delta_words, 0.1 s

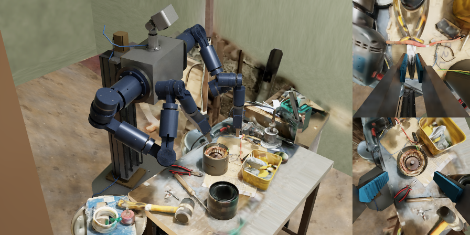R 126 1076 1437, 37 91 20, 47 0 -88, 81. L 312 1215 1636, 6 100 -2, -20 0 -98, 15. Base. Head 5 58. Camera 1295, 0 56 83, 100 0 0

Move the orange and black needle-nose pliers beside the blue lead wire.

R right 0 close 1 L left 3 up 1 near 1 tipaway 0 close 15 B500500500 E499499
